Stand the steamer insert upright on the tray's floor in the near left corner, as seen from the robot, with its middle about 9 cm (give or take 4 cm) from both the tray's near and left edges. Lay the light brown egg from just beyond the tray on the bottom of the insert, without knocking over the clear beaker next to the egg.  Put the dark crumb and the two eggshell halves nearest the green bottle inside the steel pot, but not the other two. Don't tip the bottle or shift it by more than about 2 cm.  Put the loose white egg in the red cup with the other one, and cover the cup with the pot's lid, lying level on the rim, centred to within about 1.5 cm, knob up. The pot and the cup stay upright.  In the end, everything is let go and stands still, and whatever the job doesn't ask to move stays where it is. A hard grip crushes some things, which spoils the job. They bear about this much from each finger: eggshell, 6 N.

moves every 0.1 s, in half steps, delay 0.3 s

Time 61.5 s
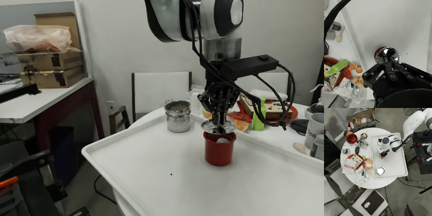C523 R535569380500600497411499455013e475428313

R515526517504496501490
R516526518504496501490
R516526518506496499490
R519524518506496499490
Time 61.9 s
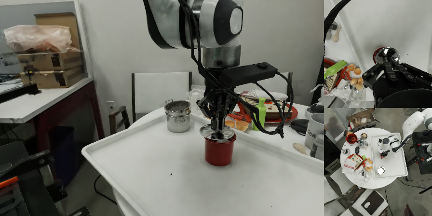C523 R534572380499600498411498455013e477430314

R518520517504496498490
R518516517
R519512518
R519510518
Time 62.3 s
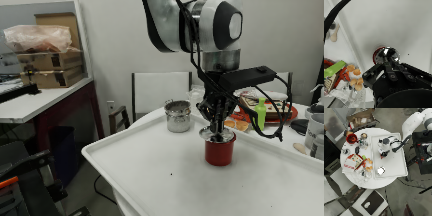C523 R534574380499600498411499455013e477431314

R520510516
R515510513
R510510510
R505508506
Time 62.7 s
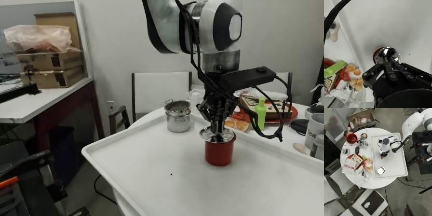C523 R534575381500600499411499455013e477432315

R501504503
R498504499
R497504498
R497504498
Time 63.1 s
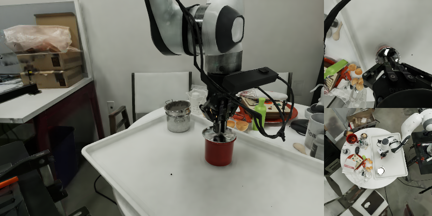C523 R536575382501600500412500453013e478433315

R497504498501500503520
R497504498501500503520
R497504498501500503520
R497498501502502501512
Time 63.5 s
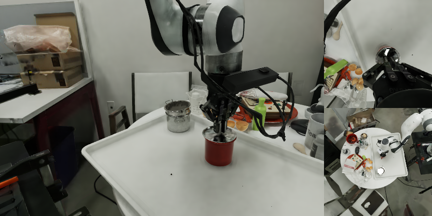C523 R536576382501600500412500453013e478434315

R499494502
R499494502
R499494502
R500494500
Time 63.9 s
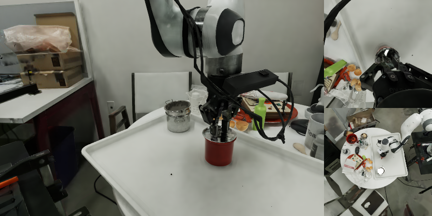C523 R536577382500600500412500453033e478434315

R500494500
R500494500
R500494500
R498494499
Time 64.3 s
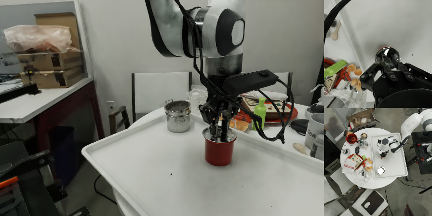C523 R536577382500600500411500454033e478434315

R497466501
R499438502
R491424523497498501512
R480420540494496501512
R469434556492496504509
R464448570491496503500
R464462577491498503500
R469472581491498503500
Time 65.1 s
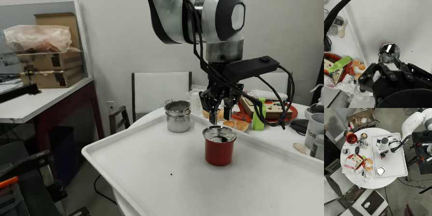C523 R536568387500600502412501453044e476431315

R471478582491500503500
R476484585491502503500
R476490588491502503500
R478496589492502504500
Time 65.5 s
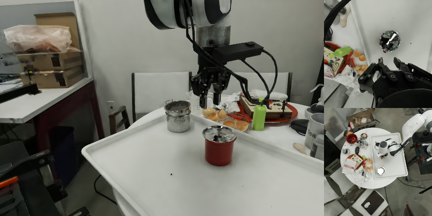C523 R532562397499600500413500450045e473429320

R479500592492502504500
R480504593492504504500
R480506593492504504500
R480508593492504502500
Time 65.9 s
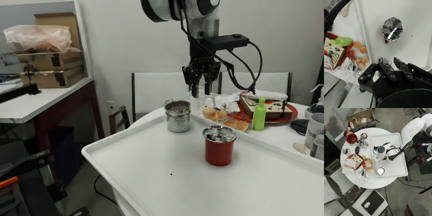C523 R527558411499600498415498448045e471432328

R488510567493504503500
R490512561493504503500
R495514554492504502500
R494514552492506502500
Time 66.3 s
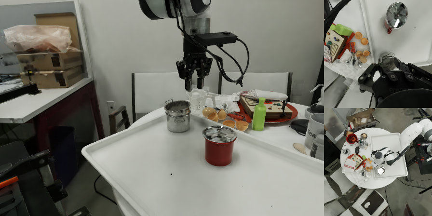C523 R524557423498600496415496447045e470437334

R496512541493506500500
R496518534494506501500
R499520526494506501500
R500520522493506500500
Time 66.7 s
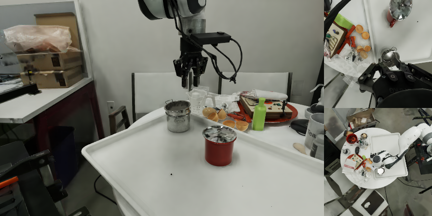C523 R521558433497600495416494446045e469444340

R499520519494506498500
R498518518494504498500
R497518515494504498500
R498518513494504498500
